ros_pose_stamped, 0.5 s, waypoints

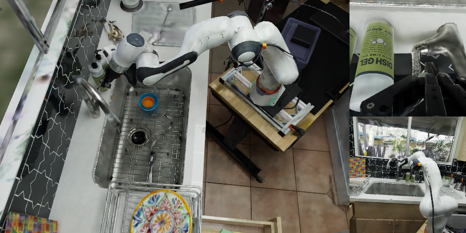R 712 -471 390, 44 -33 -84, 69 72 8, 0. Camera 951 300 1492, -31 -34 -89, -75 66 0
pose: {position: {x: 0.7116, y: -0.4711, z: 0.3897}, orientation: {x: 0.366, y: 0.886, z: -0.070, w: 0.277}}
gripper: {position: 0.0000}

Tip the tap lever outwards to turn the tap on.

pose: {position: {x: 0.7037, y: -0.5031, z: 0.3891}, orientation: {x: 0.364, y: 0.882, z: -0.079, w: 0.288}}
